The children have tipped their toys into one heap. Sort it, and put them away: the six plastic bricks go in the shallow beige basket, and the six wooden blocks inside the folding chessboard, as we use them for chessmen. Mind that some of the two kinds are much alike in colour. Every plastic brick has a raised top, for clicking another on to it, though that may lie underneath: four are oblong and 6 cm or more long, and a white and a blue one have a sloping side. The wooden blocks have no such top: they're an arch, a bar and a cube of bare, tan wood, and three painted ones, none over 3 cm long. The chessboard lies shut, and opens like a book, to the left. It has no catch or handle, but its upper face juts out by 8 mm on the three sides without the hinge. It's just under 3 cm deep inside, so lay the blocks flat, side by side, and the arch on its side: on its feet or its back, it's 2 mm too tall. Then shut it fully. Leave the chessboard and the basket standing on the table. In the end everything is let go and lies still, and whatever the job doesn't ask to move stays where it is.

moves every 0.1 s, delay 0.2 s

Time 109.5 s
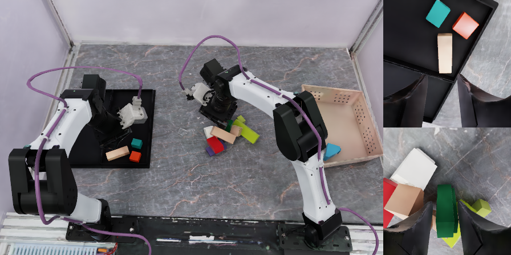C560 R522732385485598512548497588032 L438717361531594512537500407035

R500504501
R500503501
hold
hold
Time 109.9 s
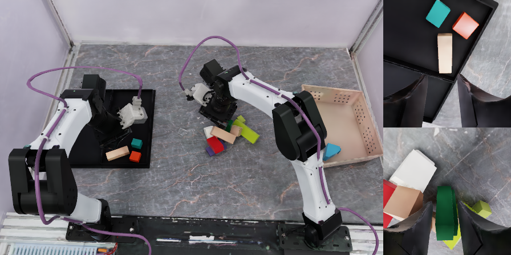C560 R522733385485598511548497588032 L438717361531594512537500407035

hold
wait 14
R500499500500500500468
R500499500500500500468
R500499500500500500478
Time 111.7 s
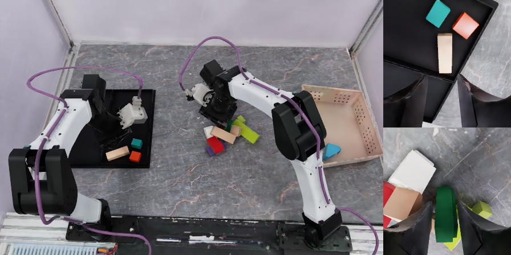C560 R522733385485598511548497588022 L438717361531594512537500407035

R500499500500500500478
R500499500500500500478
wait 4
R500486500 L500500500500500500516
R500474500 L500500500500500500516
R500460500 L500500500500500500512
